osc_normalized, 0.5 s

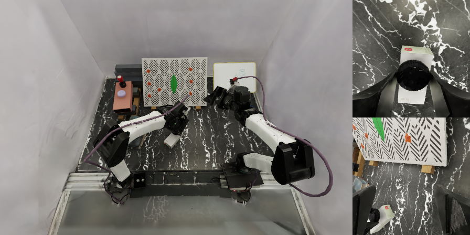R 348 -200 178, 84 38 -38, 10 -81 -58, 90. L 239 17 71, 32 -26 -91, -63 -78 0, 50. Camera -150 46 852, 52 -4 -86, -11 -99 -2

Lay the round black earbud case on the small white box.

[0.000, 0.000, 0.000, 0.000, 0.000, 0.000, -1.00, -0.002, 0.000, -0.055, 0.000, 0.000, 0.000, 0.82]
